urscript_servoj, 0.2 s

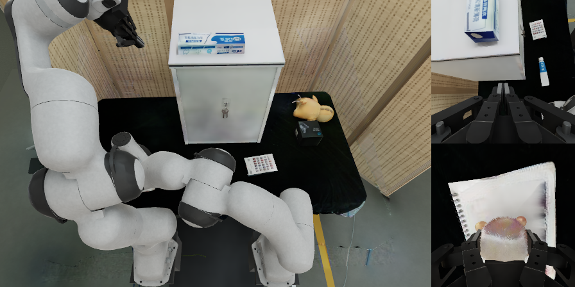R joints 82 46 -21 -94 27 141 91, 315 383 51, 2 11 -99, -100 -1 -2, 55. L joints 5 -12 7 -87 -26 84 53, 493 245 655, 23 -42 -88, -97 -3 -24, 1. Camera -194 2 1182, 52 0 -86, 1 -100 1
servoj([1.4305, 0.7995, -0.3727, -1.6430, 0.4666, 2.4635, 1.5942]) # right
rq_move(91) # right
servoj([0.0871, -0.2165, 0.1230, -1.5109, -0.4470, 1.4598, 0.9254]) # left
rq_move(251) # left

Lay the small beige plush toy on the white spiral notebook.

servoj([1.4054, 0.8360, -0.3482, -1.5981, 0.4860, 2.4599, 1.5811]) # right
rq_move(210) # right
rq_move(255) # left
